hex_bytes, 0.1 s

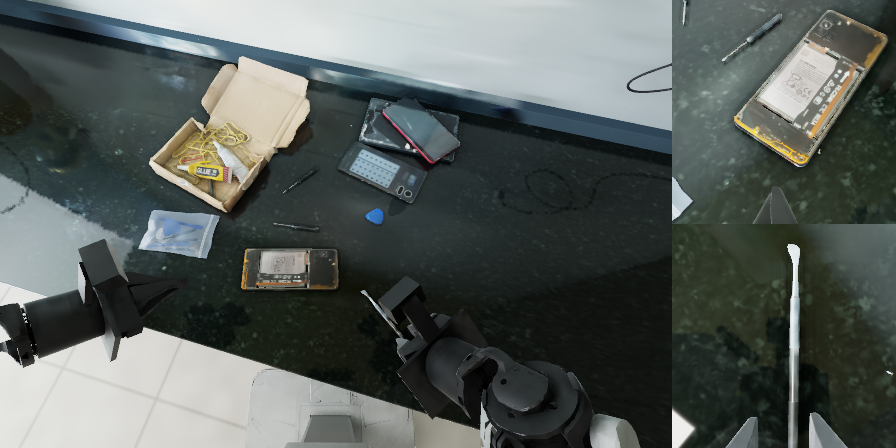R 100 455 15, -27 91 31, 77 1 64, 21. L -208 415 82, 65 61 44, 57 -1 -82, 0. Camera 524, 0 93 38, 100 0 0

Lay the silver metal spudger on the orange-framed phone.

7FB7FD820800800800C0C800800800800800800FFF
